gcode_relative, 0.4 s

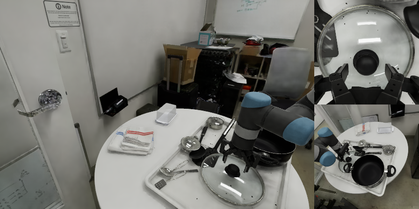R 543 32 83, 0 0 -100, -99 -12 0, 68. Camera 432 600 604, 61 -64 -47, -71 -70 2

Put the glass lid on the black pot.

G91 G1 X0.0 Y0.0 Z-4.4 A0.0 B0.0 C0.0 S68.0
